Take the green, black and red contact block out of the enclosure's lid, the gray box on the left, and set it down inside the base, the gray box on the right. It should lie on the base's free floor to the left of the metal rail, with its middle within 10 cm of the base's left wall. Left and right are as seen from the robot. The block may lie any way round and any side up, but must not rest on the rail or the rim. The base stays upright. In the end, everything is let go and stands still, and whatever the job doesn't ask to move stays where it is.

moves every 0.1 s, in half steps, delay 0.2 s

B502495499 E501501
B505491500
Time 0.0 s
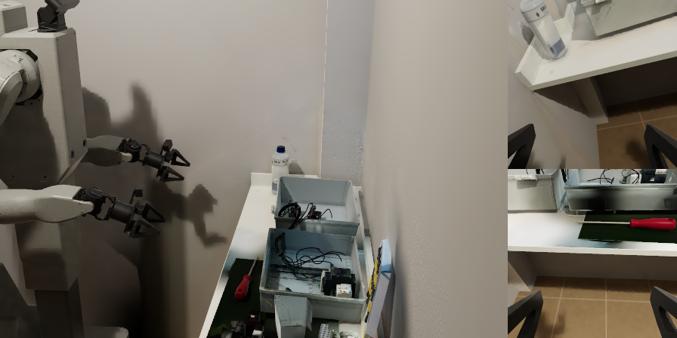C520 R432696647593536498497501400089e273686658 L435696768593535495483530406089e277683787 E500544

B508487500
L500504500 B510484500
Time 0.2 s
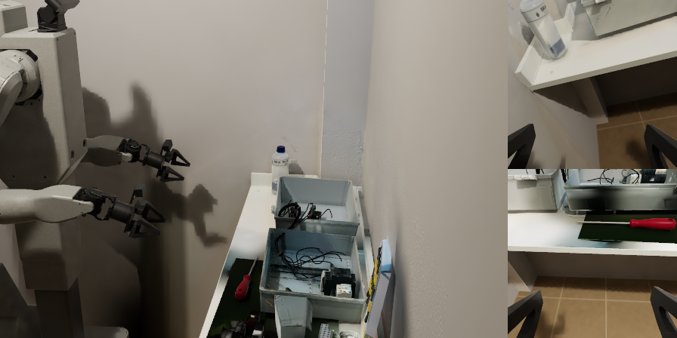C520 R432696647593536498497501400089e273686657 L436696768593535495483530406089e277683787 E500544

L500504500 B511483500
B511483500
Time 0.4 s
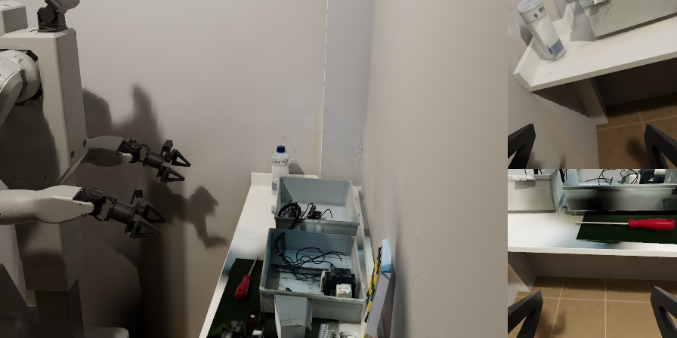C520 R433696645593536498497501400089e274686656 L437696766593535495483530406089e278683785 E500544

B511483500
B511483500
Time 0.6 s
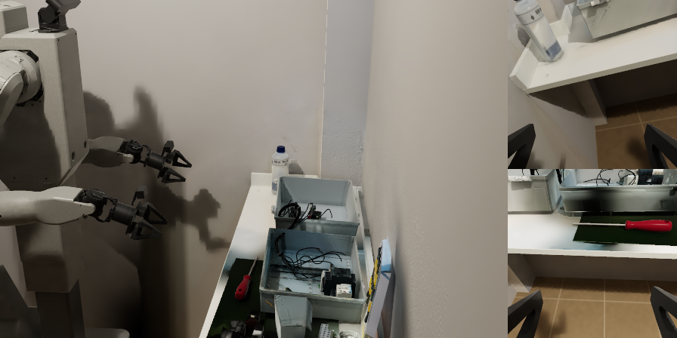C520 R434696643593536498497501400089e275686654 L438696764593535495483530406089e279683783 E500544

B510483500
B510483500
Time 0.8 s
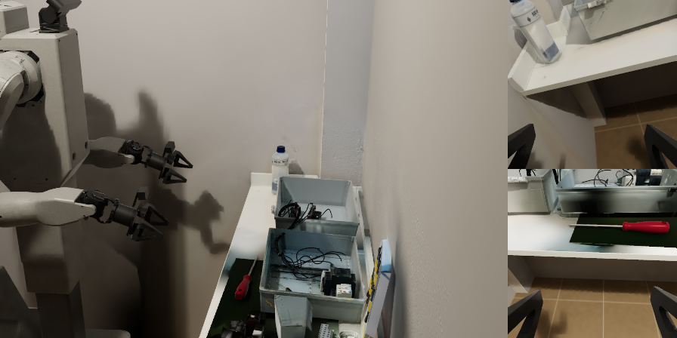C520 R435696641593536498497501400089e277686652 L439696762593535495483530406089e281683781 E500544

B510482500
B511482500
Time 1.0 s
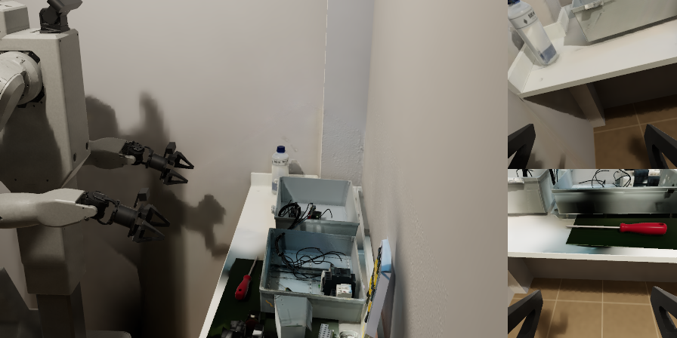C520 R436696639593536498497501400089e278686650 L440696759593535495483530406089e282683779 E500544

B511482500
B511483500
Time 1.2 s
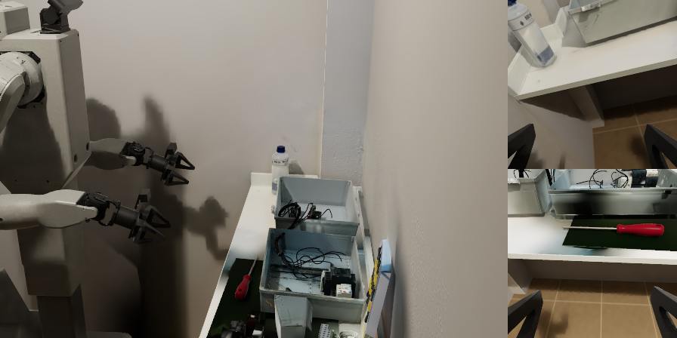C520 R438696636593536498497501400089e279686647 L442696757593535495483530406089e283683777 E500544

B511483500
B511483500
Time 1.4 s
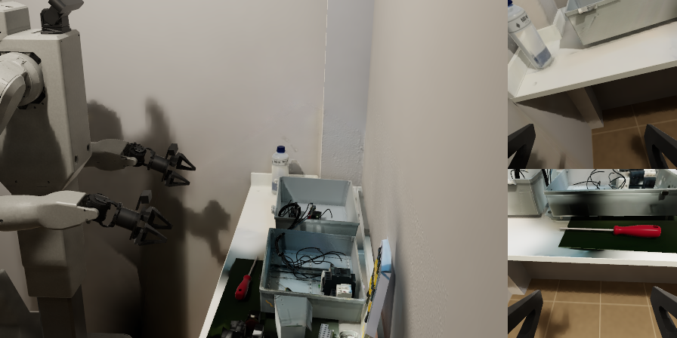C520 R439696634593536498497501400089e280686645 L443696755593535495483530406089e284683774 E500544

B511483500
B511483500
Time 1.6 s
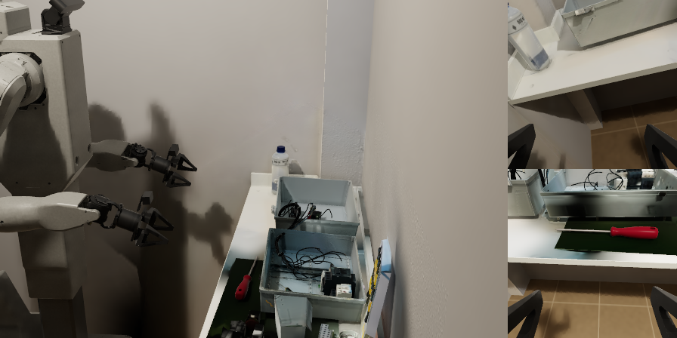C520 R440696632593536498497501400089e281686643 L444696753593535495483530406089e286683772 E500544

B511483500
B511483500
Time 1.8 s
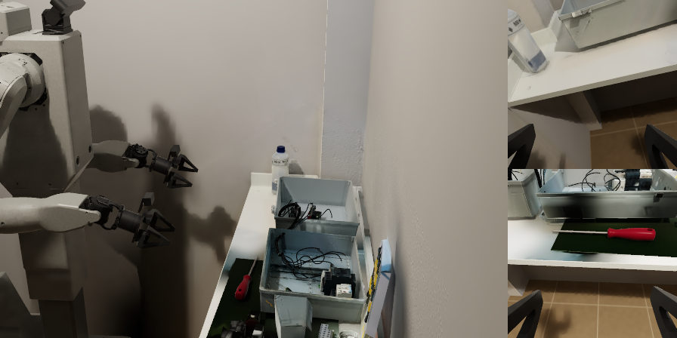C520 R441696630593536498497501400089e283686641 L445696751593535495483530406089e287683770 E500544

B510482499
B510482500
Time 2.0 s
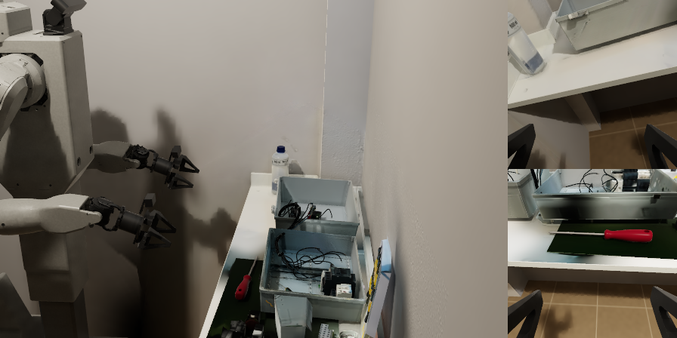C520 R443696628593536498497501400089e284686639 L447696749593535495483530406089e288683768 E500544

B510482500
B511483500
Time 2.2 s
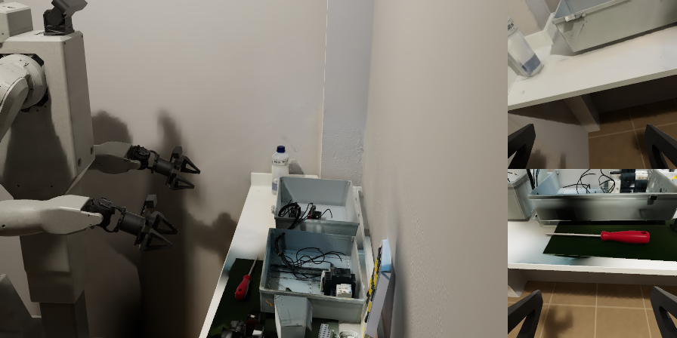C520 R444696626593536498497501400089e285686637 L448696747593535495483530406089e289683766 E500544

B511483500
B511483500
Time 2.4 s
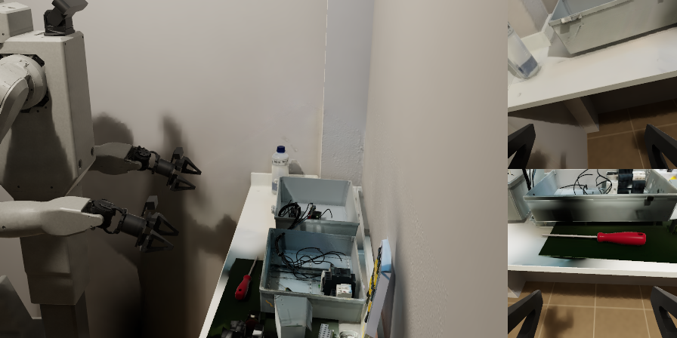C520 R445696624593536498497501400089e286686635 L449696744593535495483530406089e291683764 E500544

B511483500
B511483500
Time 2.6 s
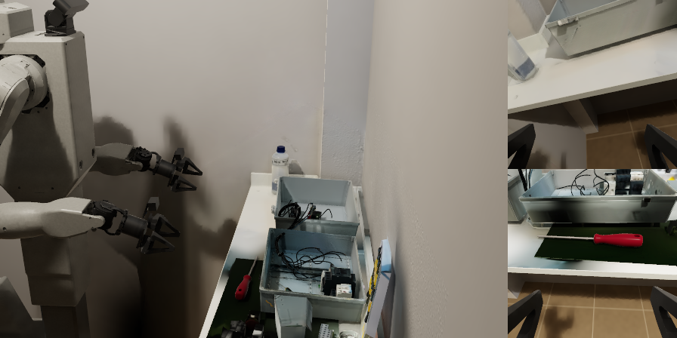C520 R446696621593536498497501400089e288686632 L450696742593535495483530406089e292683762 E500544

B511483500
B511482500
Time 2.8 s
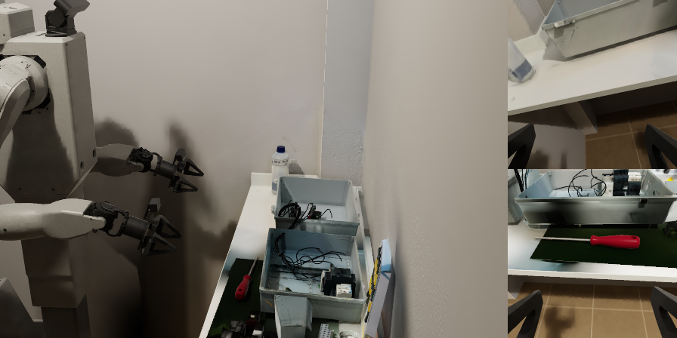C520 R448696619593536498497501400089e289686630 L452696740593535495483530406089e293683760 E500544

B511482500
B510482500
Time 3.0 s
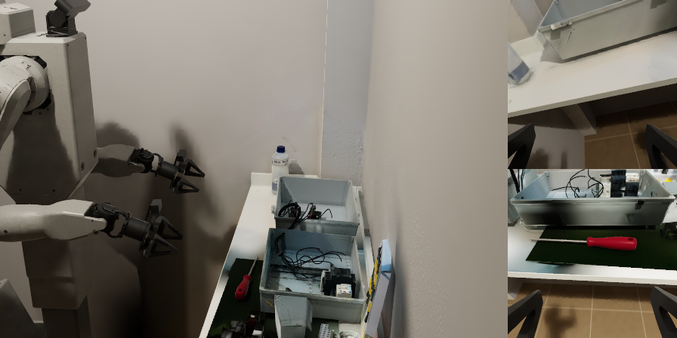C520 R449696617593536498497501400089e290686628 L453696738593535495483530406089e294683758 E500544

B510483500
B510483500
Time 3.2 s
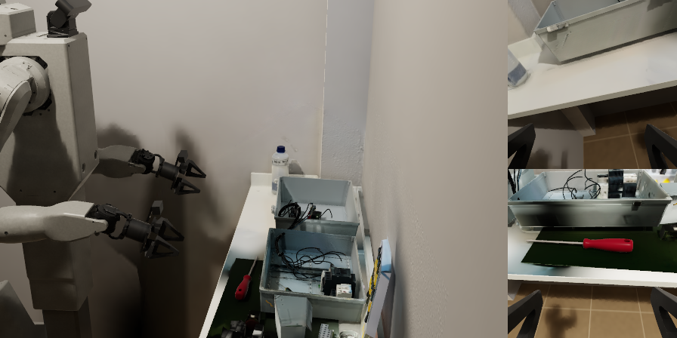C520 R450696615593536498497501400089e291686626 L454696736593535495483530406089e296683755 E500544

B511483500
B511483500
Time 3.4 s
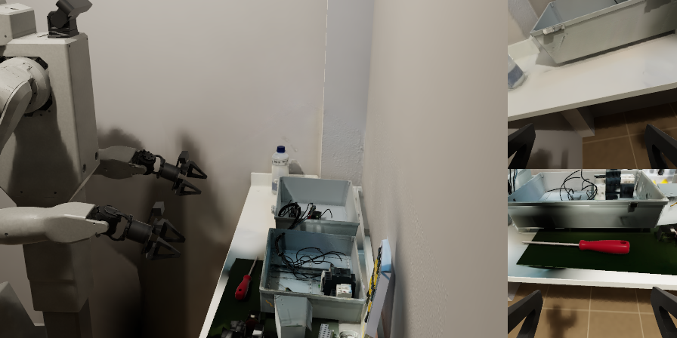C520 R451696613593536498497501400089e293686624 L455696734593535495483530406089e297683753 E500544

B511483500
B511483500
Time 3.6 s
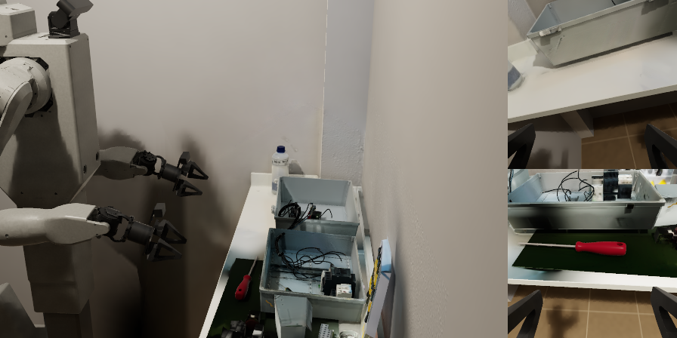C520 R453696611593536498497501400089e294686622 L457696732593535495483530406089e298683751 E500544

B511483500
B511483500
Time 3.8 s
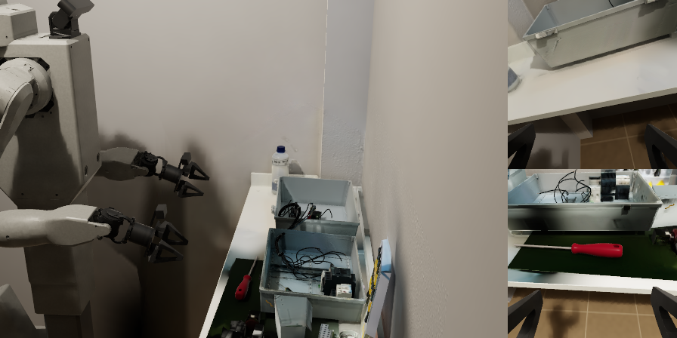C520 R454696609593536498497501400089e295686620 L458696730593535495483530406089e299683749 E500544

B511482500
B511482500
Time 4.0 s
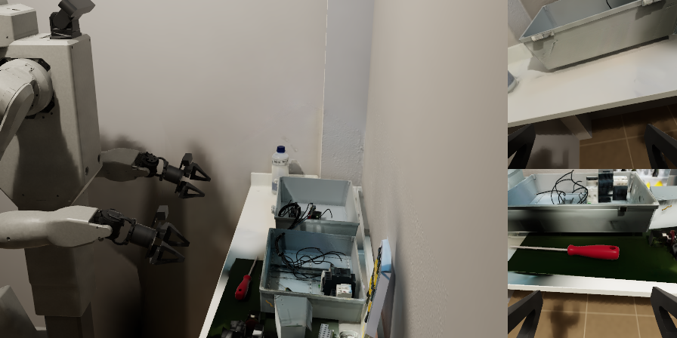C520 R455696607593536498497501400089e296686618 L459696727593535495483530406089e301683747 E500544

B510482500
B510483500
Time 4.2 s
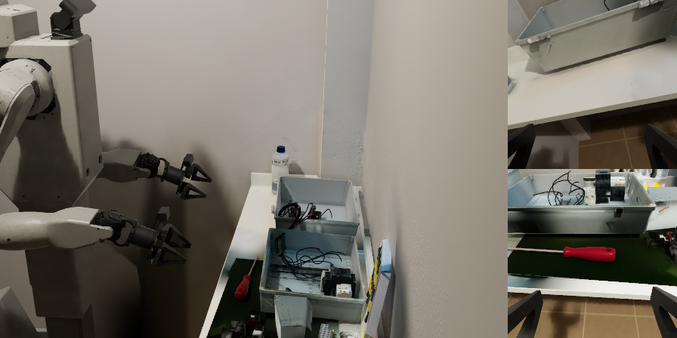C520 R456696604593536498497501400089e298686615 L460696725593535495483530406089e302683745 E500544

B511483500
B511483500
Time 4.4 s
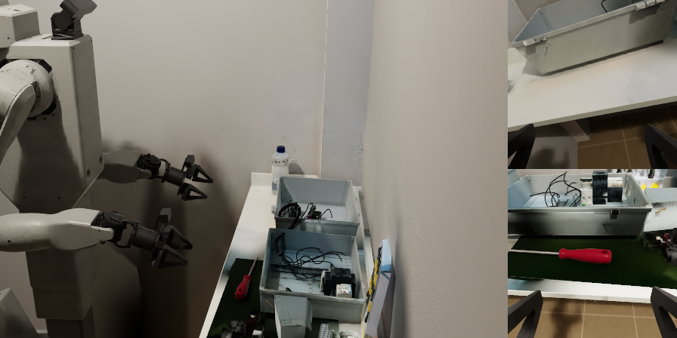C520 R458696602593536498497501400089e299686613 L462696723593535495483530406089e303683743 E500544

B511483500
B511482500
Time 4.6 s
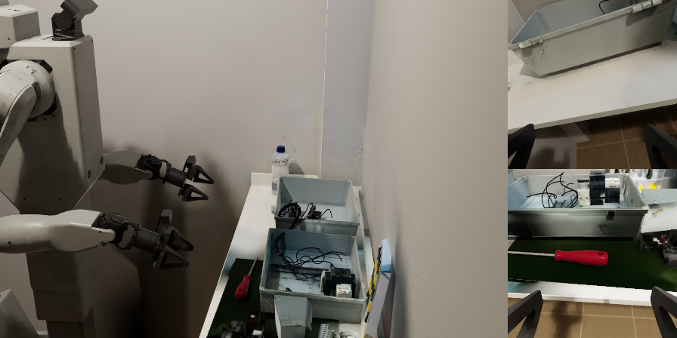C520 R459696600593536498497501400089e300686611 L463696721593535495483530406089e304683740 E500544

B511483500
B511483500
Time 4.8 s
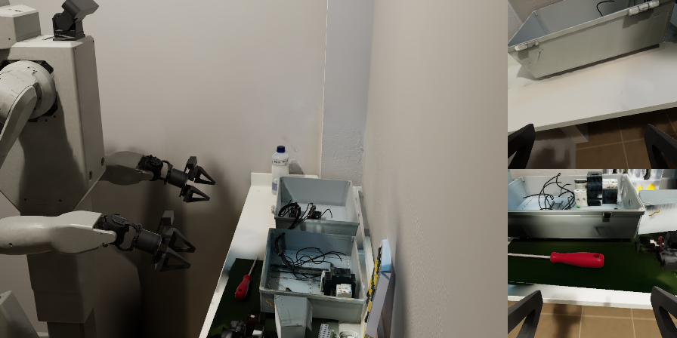C520 R460696598593536498497501400089e301686609 L464696719593535495483530406089e306683738 E500544

B511483500
B510483500
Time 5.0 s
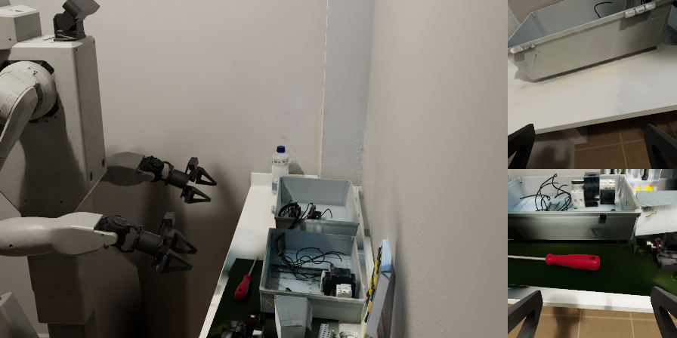C520 R461696596593536498497501400089e303686607 L465696717593535495483530406089e307683736 E500544

B510482500
B510482500
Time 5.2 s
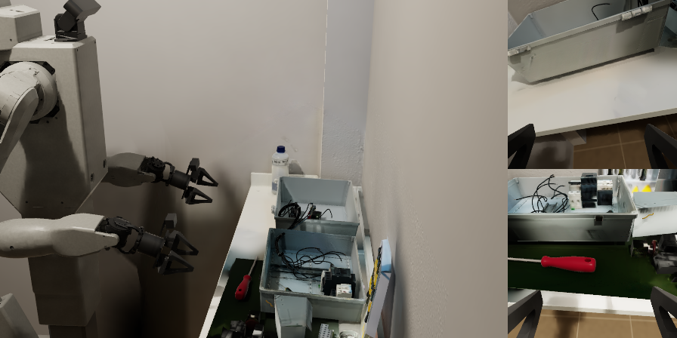C520 R463696594593536498497501400089e304686605 L467696715593535495483530406089e308683734 E500544

B511482500
B511483500
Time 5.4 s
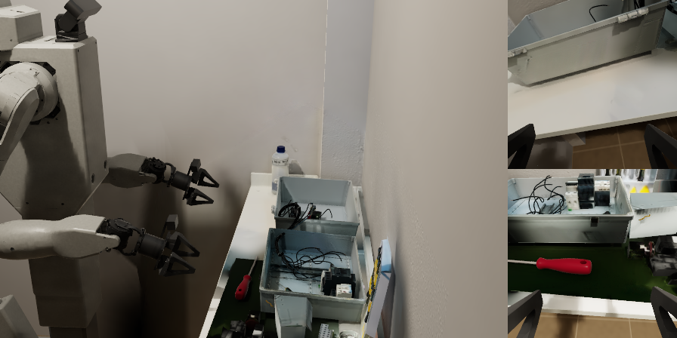C520 R464696592593536498497501400089e305686603 L468696713593535495483530406089e309683732 E500544

B511483500
B511483500
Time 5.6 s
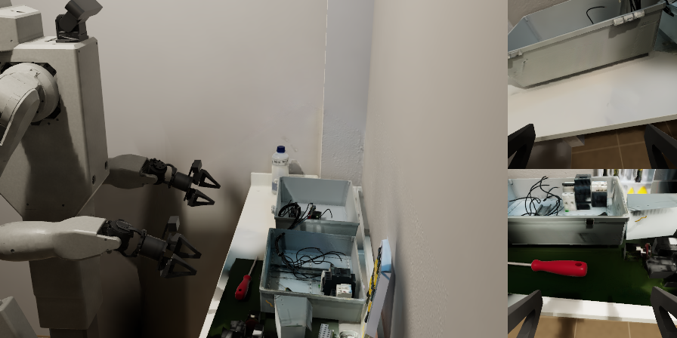C520 R465696589593536498497501400089e306686600 L469696710593535495483530406089e311683730 E500544

B511483500
B511483499
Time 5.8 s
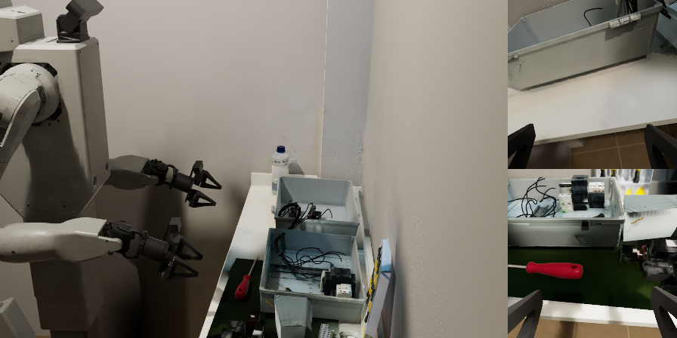C520 R466696587593536498497501400089e308686598 L470696708593535495483530406089e312683728 E500544

B511483500
B511483500
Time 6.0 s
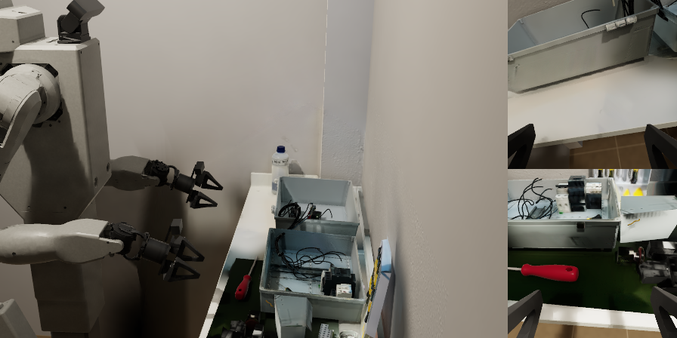C520 R468696585593536498497501400089e309686596 L472696706593535495483530406089e313683726 E500544

B510482500
B510482500
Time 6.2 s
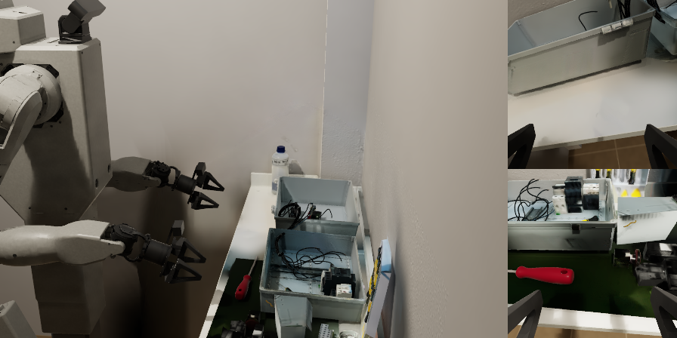C520 R469696583593536498497501400089e310686594 L473696704593535495483530406089e314683723 E500544

B510482500
B511483500
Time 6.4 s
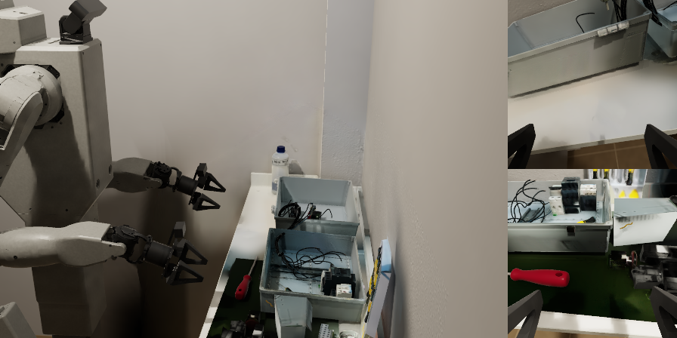C520 R470696581593536498497501400089e311686592 L474696702593535495483530406089e316683721 E500544

B508487500
B506491500
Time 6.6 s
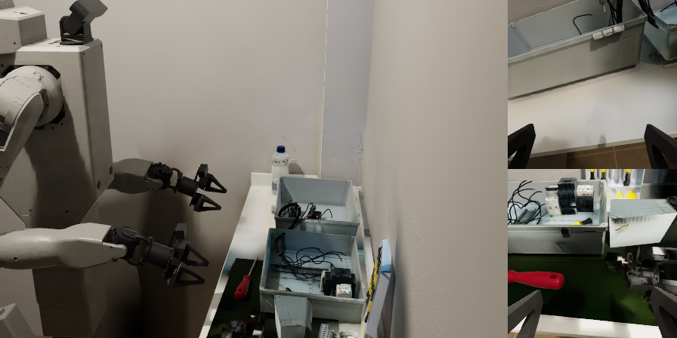C520 R471696579593536498497501400089e312686590 L475696700593535495483530406089e317683719 E500544

B503495500
hold
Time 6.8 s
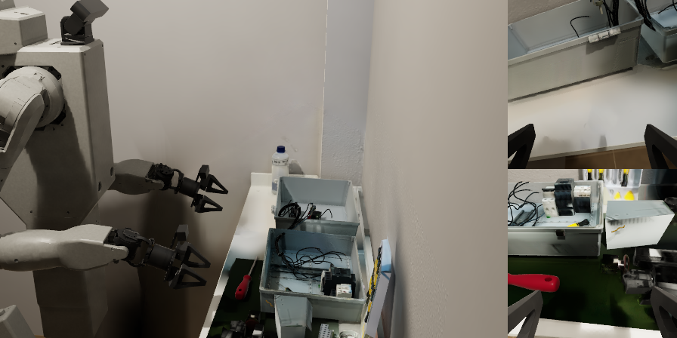C520 R472696577593536498497501400089e313686588 L476696698593535495483530406089e318683718 E500544

hold
hold
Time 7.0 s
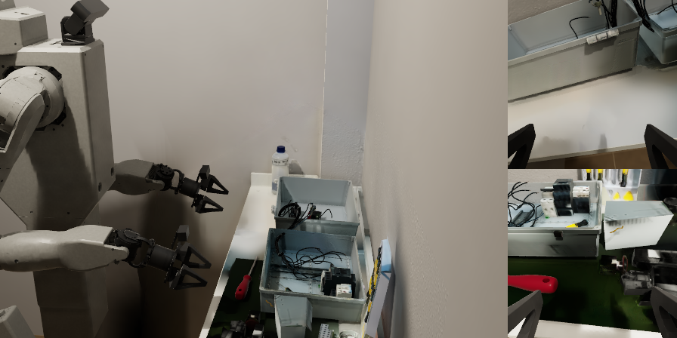C520 R472696577593536498497501400089e314686588 L476696698593535495483530406089e318683717 E500544

L525482511500500508480
L551464520499500514480
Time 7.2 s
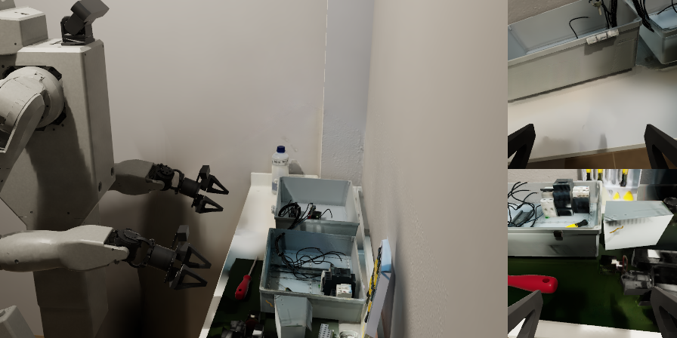C520 R472696577593536498497501400089e314686588 L476696698593535495483530406089e318683717 E500544

L571446523499500514490
L575442527501500514500
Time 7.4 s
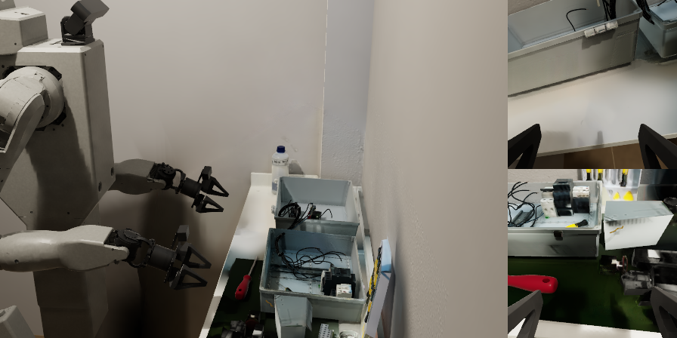C520 R472696577593536498497501400089e314686588 L479697699590543494481528406068e324685718 E500544

L567456521499502516500
L567464523499502518500
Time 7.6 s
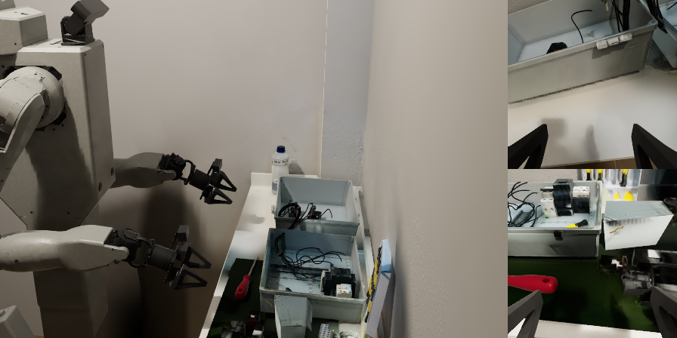C520 R472696577593536498497501400089e314686588 L486691702588548495480527406068e333688721 E500544

L569472529501500520500
L569476527501502514500
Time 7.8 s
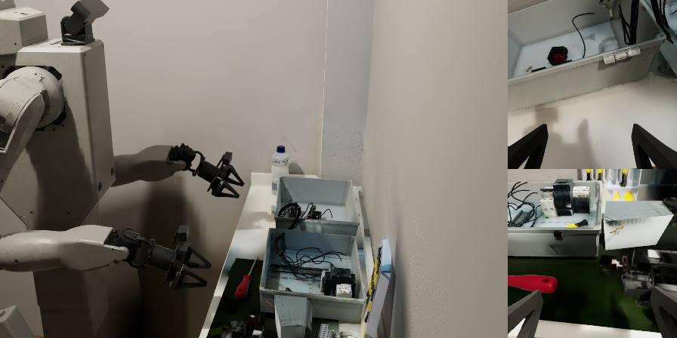C520 R472696577593536498497501400089e314686588 L492688703584554494477524406068e344690724 E500544

L545478518500498510500
L541484518499498520500e593522246
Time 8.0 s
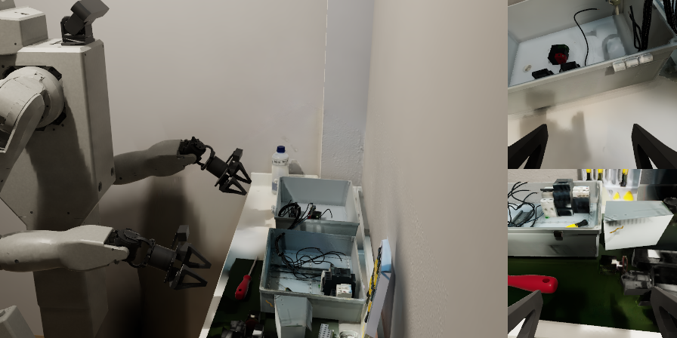C520 R472696577594535498497501400089e314685588 L499686706581558493475524406068e352689726 E500544

R498492500e500498500 L553484520499500528500e637530202
Re500510500 L567490517496498534500e672530188
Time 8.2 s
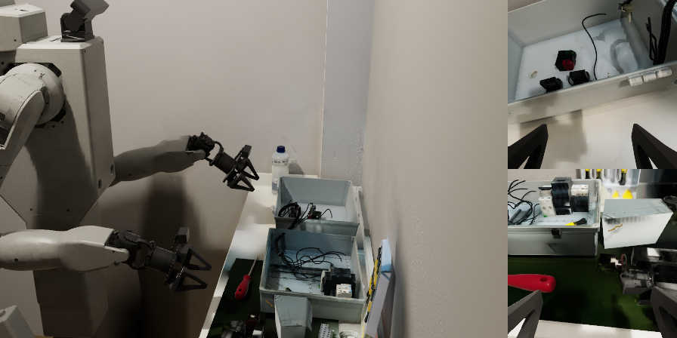C520 R472697576593536497497501400089e313683588 L502685708580560494474524406068e357688724 E500544

R500506500e500510500 L585494522492496544500e713508218
R500510500 L598500532492496552500e741484253
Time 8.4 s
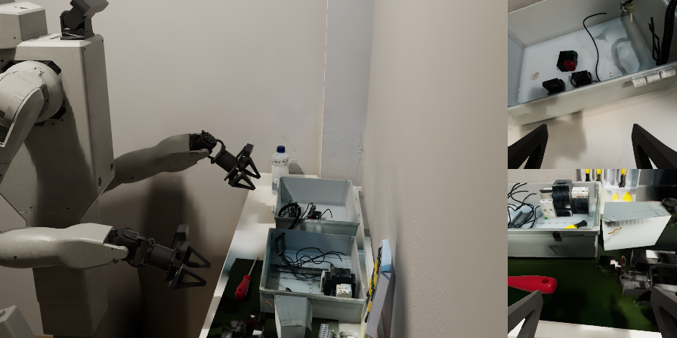C520 R472695577593536497497501400089e313682588 L504684708579561493473525407068e361690714 E500544

R500506500 L597506526489496557500e743464289
L605508521487496561500e751446330
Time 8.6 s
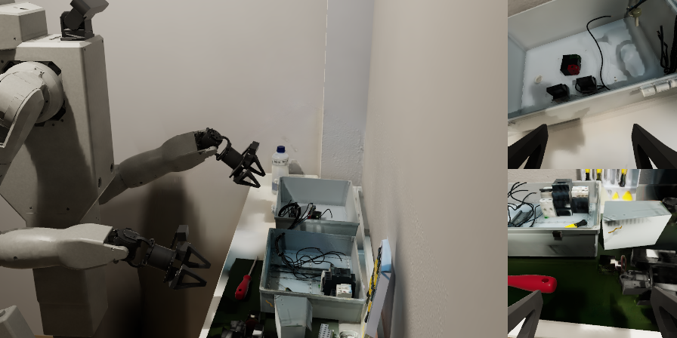C520 R472696577593536497497501400089e313683588 L509683712576564495473526407068e369691704 E500544

L613508519485496563500e752428370
L611508515485496561500e736422405
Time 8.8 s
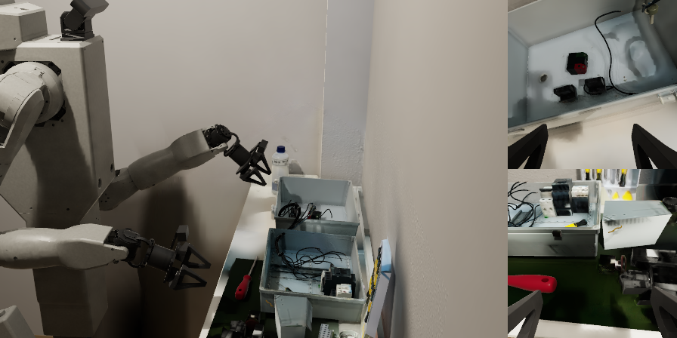C520 R472696576593536497497501400089e313683588 L514683715571570496471524407068e380691696 E500544

L617512517487498561500e729412435
L623514518487498559500e724402460
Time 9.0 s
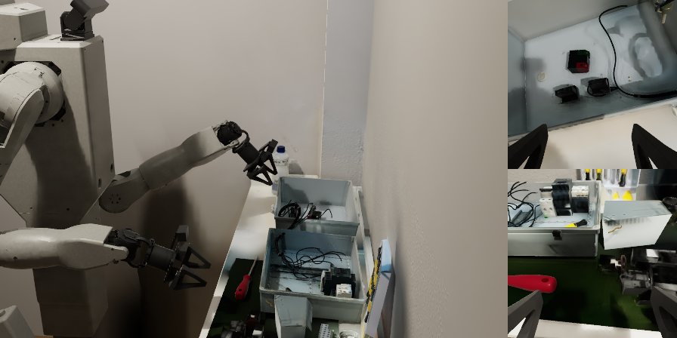C520 R472696576593536497497501400089e313683588 L519684716564576496470520407068e390688690 E500544

L625514518489498557500e713396474
L625528514490500552500e699390479
